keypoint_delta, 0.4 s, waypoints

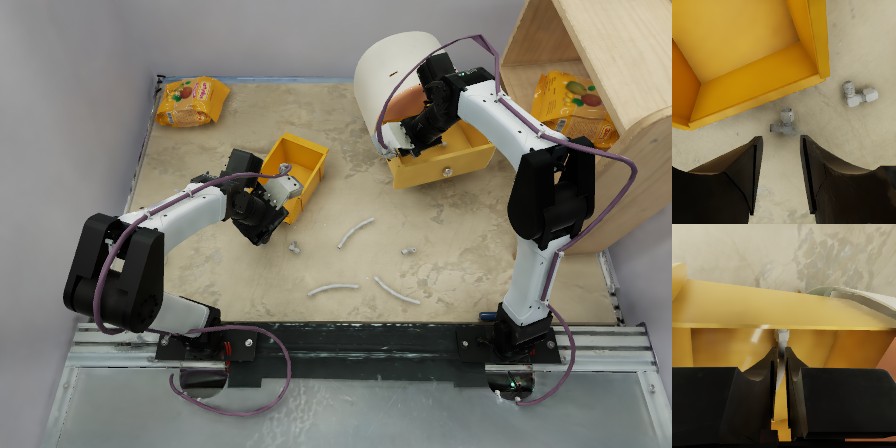R 155 751 579, -45 89 12, -45 -34 83, 7. L -180 843 417, 26 93 27, 67 3 -74, 40. Camera 879, -1 89 46, 100 1 0

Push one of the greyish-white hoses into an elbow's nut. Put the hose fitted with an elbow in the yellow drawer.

R503491500510507490495497514 L500500500502501493496502500
